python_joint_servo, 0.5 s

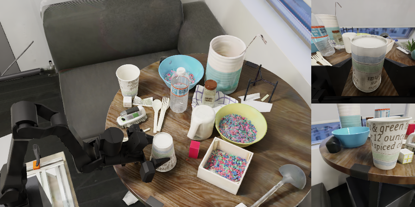R joints -7 113 35 65 -1 0, 462 -52 76, 97 -10 -24, -10 -99 0, 70. Camera 202 -591 989, 26 60 -76, 92 -40 0
arm.servo_j([-0.116, 1.976, 0.605, 1.127, -0.011, -0.004])
arm.gripper.move(0.070)

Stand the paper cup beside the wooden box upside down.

arm.servo_j([-0.115, 2.038, 0.603, 1.190, -0.008, -0.002])
arm.gripper.move(0.086)
